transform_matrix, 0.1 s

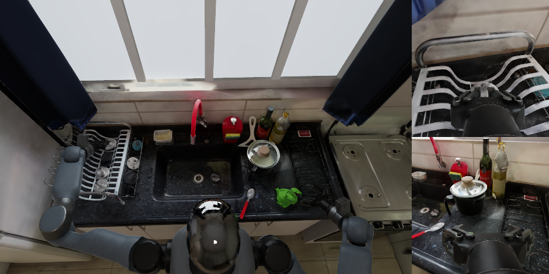R 294 -465 159, 76 28 -58, 35 -94 0, 103. L 647 580 70, 70 -15 -70, -21 -98 0, 18. Camera -84 23 1232, 54 -2 -84, -3 -100 0
right matrix: 0.545 0.345 0.764 0.294 0.200 -0.939 0.281 -0.465 0.814 0.000 -0.581 0.159; gripper: 0.103
left matrix: 0.684 -0.212 0.698 0.647 -0.150 -0.977 -0.151 0.580 0.714 -0.001 -0.700 0.070; gripper: 0.018

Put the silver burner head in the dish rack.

left matrix: 0.693 -0.202 0.692 0.648 -0.142 -0.979 -0.144 0.582 0.707 0.001 -0.707 0.068; gripper: 0.000
